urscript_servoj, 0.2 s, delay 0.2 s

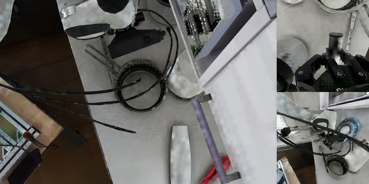R joints -20 9 -12 -110 9 123 -96, 533 -301 138, 11 4 -99, -85 52 -7, 32. Camera 280 -576 1271, 11 10 -99, 64 -77 -1
servoj([-0.3562, 0.1511, -0.2014, -1.9236, 0.1601, 2.1461, -1.6736])
rq_move(162)

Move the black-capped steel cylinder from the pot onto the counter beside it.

servoj([-0.3337, 0.2311, -0.1838, -1.9766, 0.1524, 2.2890, -1.6271])
rq_move(254)
